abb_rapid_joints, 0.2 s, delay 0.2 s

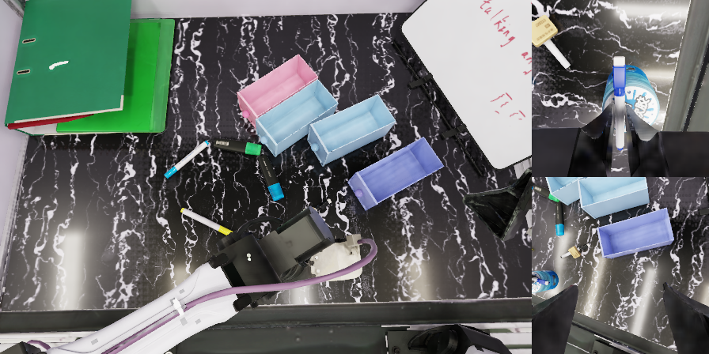R joints -19 62 74 -62 -35 -15, 253 -300 278, 70 37 -61, 27 -93 -26, 84. L joints -60 97 71 -42 11 25, 166 -12 90, 3 -42 -91, -100 -6 0, 9. Camera 141 26 762, 27 0 -96, -2 -100 -1
T_ROB_R: MoveAbsJ [-18.9,62.2,74.4,-61.6,-35.4,-14.6], vmax, fine, tool0;
T_ROB_R: g_MoveTo 84.0;
T_ROB_L: MoveAbsJ [-59.6,97.0,71.2,-42.4,11.0,24.8], vmax, fine, tool0;
T_ROB_L: g_MoveTo 8.7;

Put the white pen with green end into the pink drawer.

T_ROB_L: MoveAbsJ [-45.5,102.9,87.5,-47.5,17.0,29.0], vmax, fine, tool0;
T_ROB_L: g_MoveTo 0.0;
